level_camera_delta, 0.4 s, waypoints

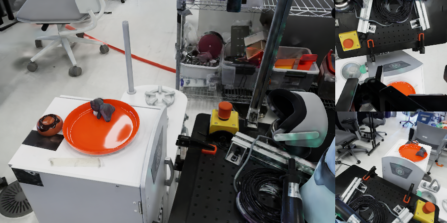R 120 238 538, 0 97 -25, -31 -24 -92, 88. Camera 555, 0 66 75, 100 0 0

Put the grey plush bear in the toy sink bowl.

R366563540506506500500
